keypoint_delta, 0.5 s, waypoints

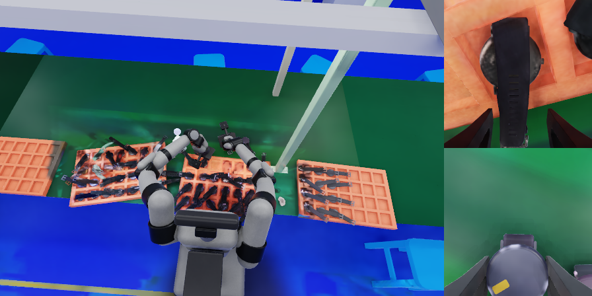R 42 1272 726, -22 78 59, 94 0 35, 43. L -65 1251 599, 4 99 13, -90 -2 43, 43. Camera 1303, 2 89 46, 100 -2 0

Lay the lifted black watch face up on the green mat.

R500508500507498504485499497 L500510500499501500508499496
